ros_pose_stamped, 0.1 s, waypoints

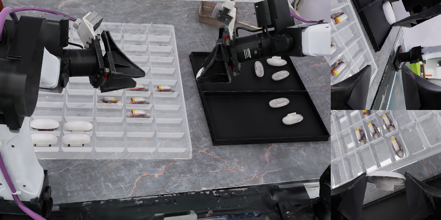R 327 -68 116, 19 85 -49, 90 -35 -26, 58. L 287 102 136, 27 -94 -19, -28 -27 92, 46. Camera -266 190 713, 61 -20 -77, -12 -98 16
right_pose: {position: {x: 0.3266, y: -0.0679, z: 0.1165}, orientation: {x: -0.745, y: -0.433, z: -0.344, w: 0.373}}
right_gripper: {position: 0.0578}
left_pose: {position: {x: 0.2871, y: 0.1017, z: 0.1363}, orientation: {x: 0.771, y: -0.028, z: 0.195, w: 0.606}}
left_gripper: {position: 0.0464}

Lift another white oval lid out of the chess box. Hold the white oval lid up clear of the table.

right_pose: {position: {x: 0.3167, y: -0.0271, z: 0.1630}, orientation: {x: -0.629, y: -0.472, z: -0.430, w: 0.443}}
right_gripper: {position: 0.0475}
left_pose: {position: {x: 0.3080, y: 0.0814, z: 0.1679}, orientation: {x: 0.726, y: 0.084, z: 0.217, w: 0.647}}
left_gripper: {position: 0.0477}
